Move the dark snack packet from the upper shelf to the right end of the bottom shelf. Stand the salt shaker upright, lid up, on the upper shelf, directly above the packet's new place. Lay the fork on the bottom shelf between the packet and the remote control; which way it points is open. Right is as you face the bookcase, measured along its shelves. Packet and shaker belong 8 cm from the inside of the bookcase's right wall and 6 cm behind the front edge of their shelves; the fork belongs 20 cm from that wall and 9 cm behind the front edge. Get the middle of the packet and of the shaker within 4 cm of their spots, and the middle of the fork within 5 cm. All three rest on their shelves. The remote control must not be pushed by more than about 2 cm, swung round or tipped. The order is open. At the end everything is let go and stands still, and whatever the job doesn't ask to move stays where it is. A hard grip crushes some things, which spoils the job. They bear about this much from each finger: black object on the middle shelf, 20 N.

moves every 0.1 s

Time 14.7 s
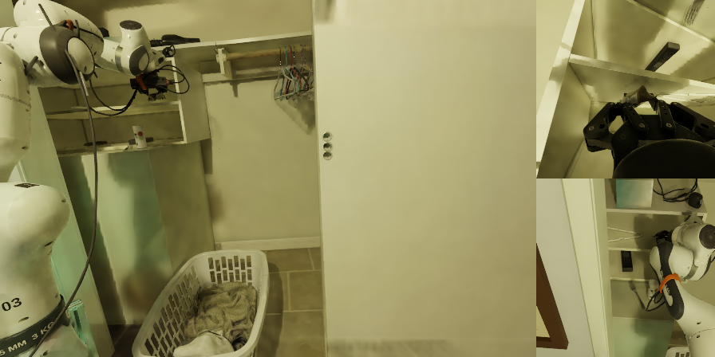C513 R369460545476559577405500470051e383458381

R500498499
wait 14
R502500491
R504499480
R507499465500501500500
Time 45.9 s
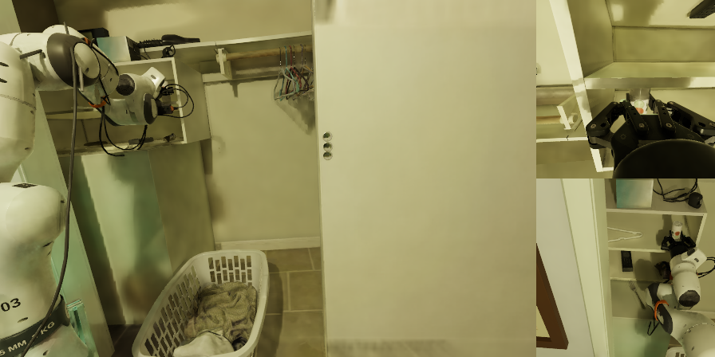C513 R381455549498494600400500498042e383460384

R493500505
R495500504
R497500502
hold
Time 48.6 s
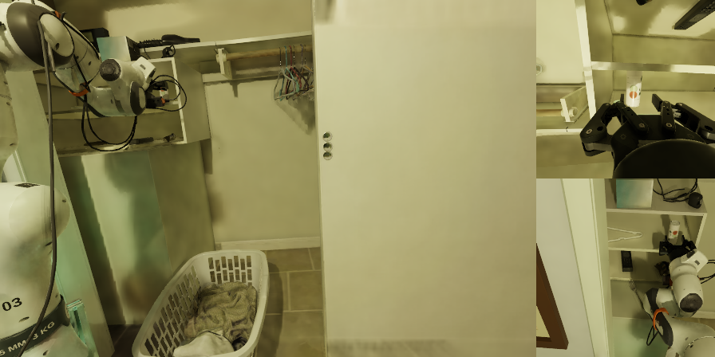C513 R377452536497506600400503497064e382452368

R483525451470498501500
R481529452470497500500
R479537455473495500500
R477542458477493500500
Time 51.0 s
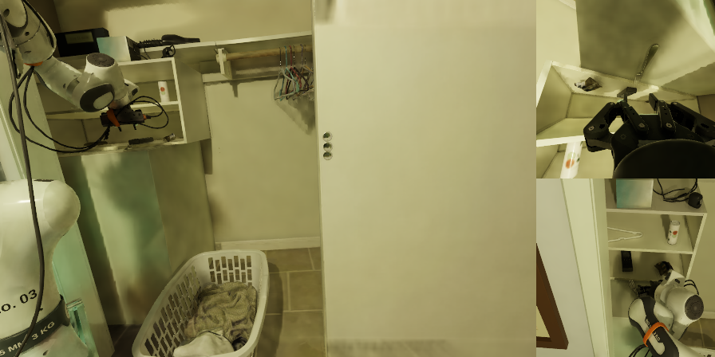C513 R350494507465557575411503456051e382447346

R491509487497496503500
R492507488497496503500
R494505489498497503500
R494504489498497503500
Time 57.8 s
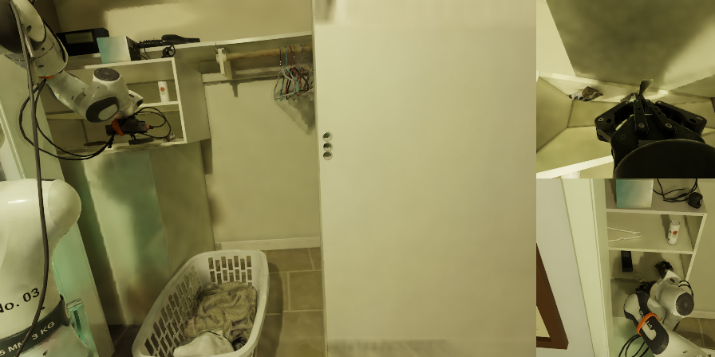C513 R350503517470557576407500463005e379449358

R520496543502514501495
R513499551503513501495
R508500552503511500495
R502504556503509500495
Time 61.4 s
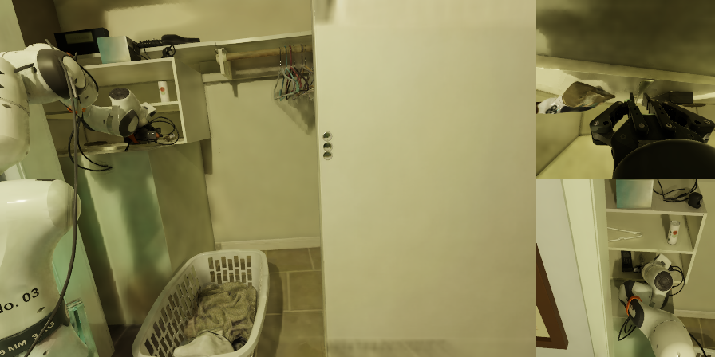C513 R351510554484555582402500481027e368465390

R501500498
R501500498
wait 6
R502492491
R504485483
R507477471500500500510
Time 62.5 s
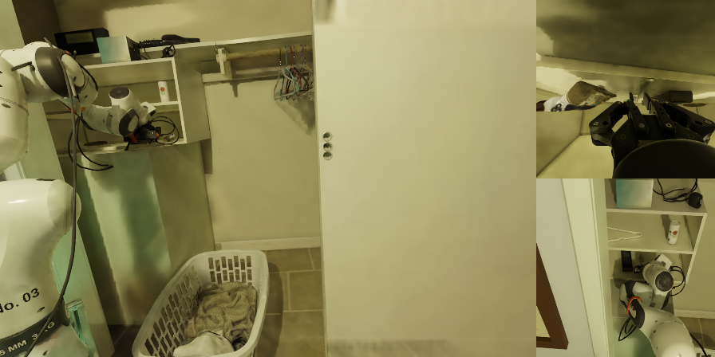C513 R352509553485555582402500482030e369464388

R509471461500500500510
R511472453500500499530
R513475448500500499523
R514480448500500500521
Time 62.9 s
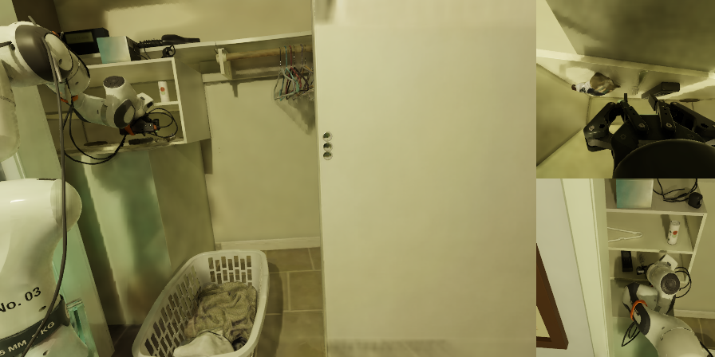C513 R355501542485555582402500482055e372457378

R510487459500500500511
R509489464500500500520
R507490469500500499519
R506490473501500500515
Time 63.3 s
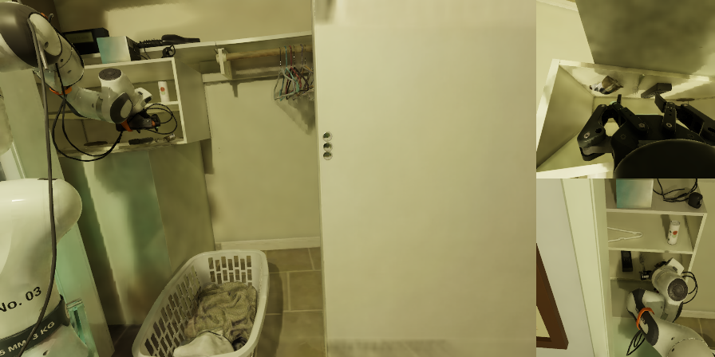C513 R359498533485556582402500481078e376452368

R504490476501500500505
R503490480
R502490484
R501491487502501500508
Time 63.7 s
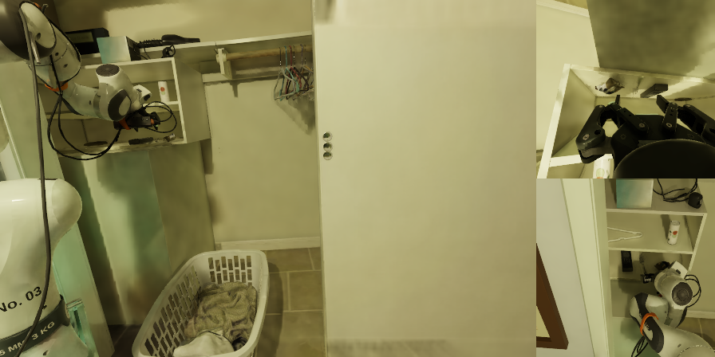C513 R361497527484556581402500481081e378451363

R501491489502501500508
R501491490502501500505
R501490490
R501490491
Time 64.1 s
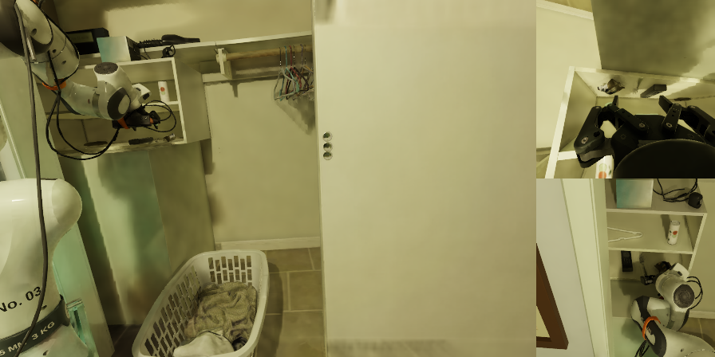C513 R362496524484556581402499482088e380450360

R500490494
R499491496
R498492498
R498493500
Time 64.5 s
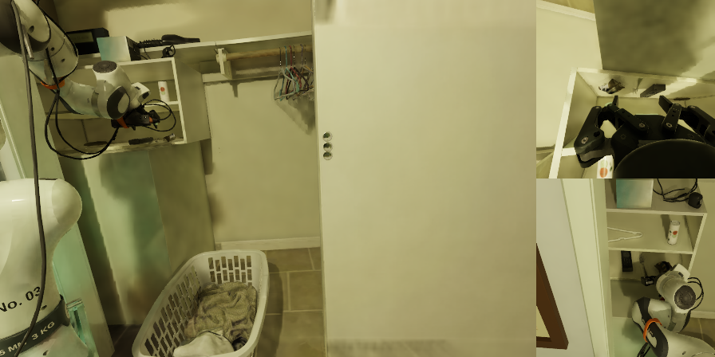C513 R362496523484556581402499482088e380449359

R498493501
R498493501
R498494501
R499496500
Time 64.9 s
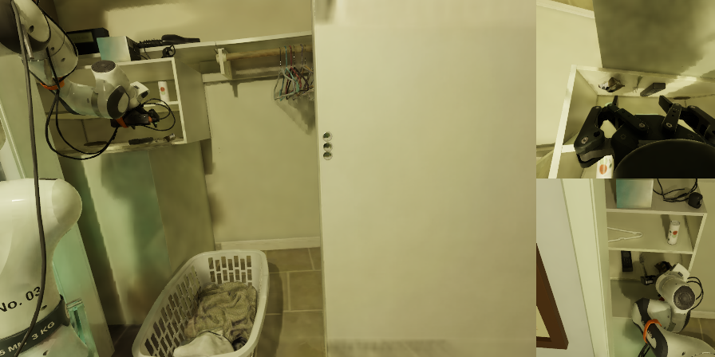C513 R362494523485555582402500482088e380449359

R499498500
hold
hold
hold
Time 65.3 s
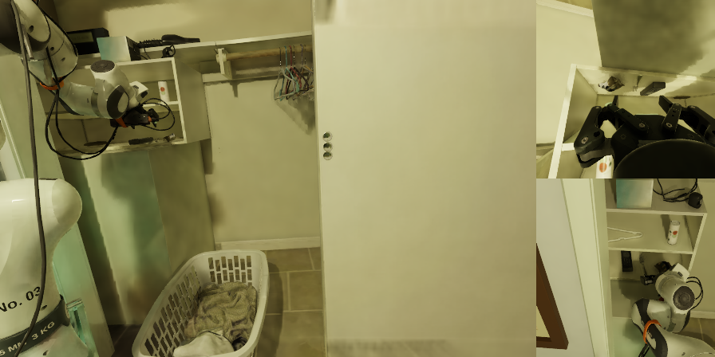C513 R361494523485554583402500482088e380449359

hold
hold
hold
hold
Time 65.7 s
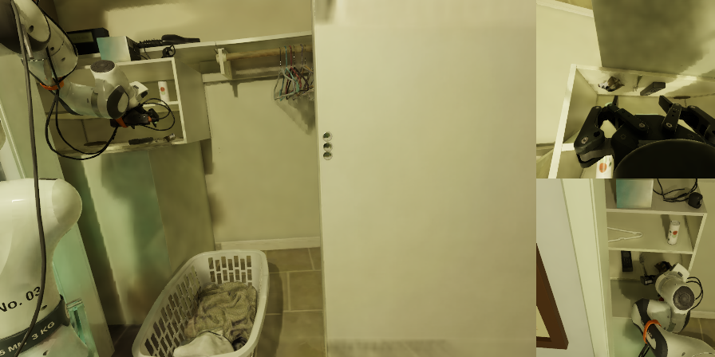C513 R361494523485554582402500482088e380449359

hold
hold
hold
hold
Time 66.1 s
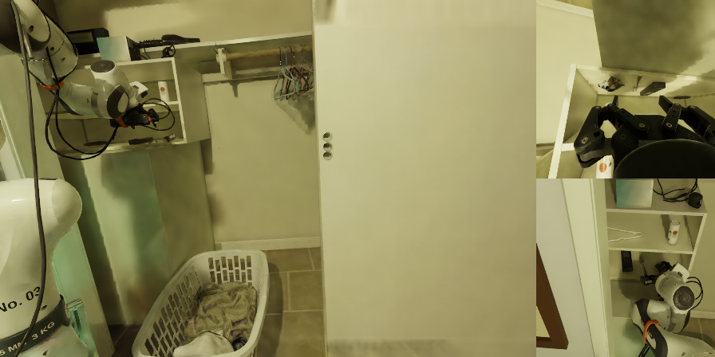C513 R361494523485554582402500482088e380449359

hold
hold
hold
hold
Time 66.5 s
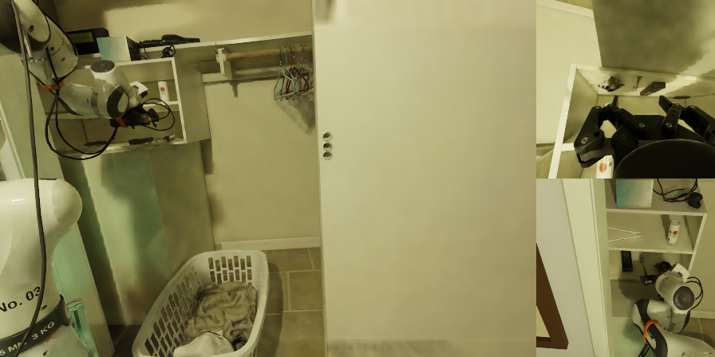C513 R361494523485554582402500482088e380449359

done
